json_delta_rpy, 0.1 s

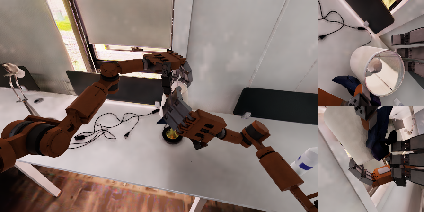R 583 -94 324, 98 8 -21, -18 -22 -96, 69, tips -132 -46 137, -171 -124 131, -148 -154 129, -124 -180 116. L 679 -62 372, -22 9 -97, 94 -23 -24, 80, tips -128 41 142, -187 154 120, -156 178 123, -114 188 116. Base. Camera 85 0 786, 75 0 -66, 0 -100 0

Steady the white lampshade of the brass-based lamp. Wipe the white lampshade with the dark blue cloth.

{"left": {"grip": 0.65}}
